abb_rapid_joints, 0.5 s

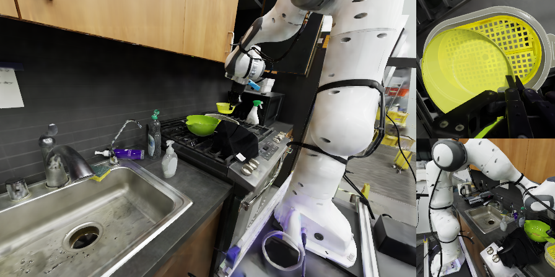R joints 7 7 -43 -125 12 148 -109, 515 -354 392, 28 -16 -95, -86 39 -32, 3. Camera 8 525 585, 55 -75 -38, -77 -63 12
MoveAbsJ [7.3,6.7,-42.6,-125.0,12.4,148.2,-109.0], vmax, fine, tool0;
g_MoveTo 3.4;

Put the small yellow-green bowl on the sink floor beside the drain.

MoveAbsJ [7.3,-23.7,-32.1,-141.7,-19.2,139.5,-77.2], vmax, fine, tool0;
g_MoveTo 0.0;
